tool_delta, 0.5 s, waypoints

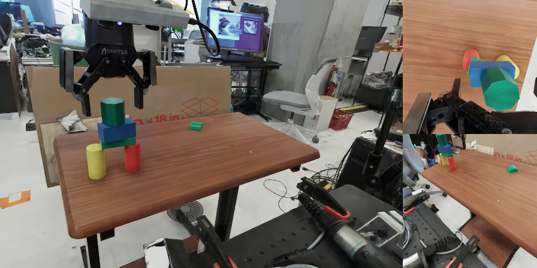R -140 147 403, 0 100 0, -76 0 -65, 84. Camera 273, 4 40 92, 100 -9 0

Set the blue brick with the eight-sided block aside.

R500496526501500500500
